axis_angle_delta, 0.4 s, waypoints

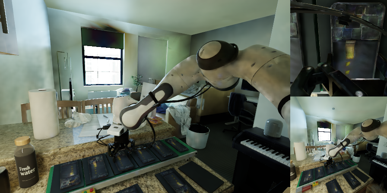R 620 239 65, -2 1 -100, -1 -100 -1, 76. Camera -20 470 547, 85 -48 -20, -48 -87 4

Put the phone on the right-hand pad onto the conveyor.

position: 1.2 -0.4 -0.3; rotation: -0.38 -0.90 -0.21 1.1; gripper: 6.2
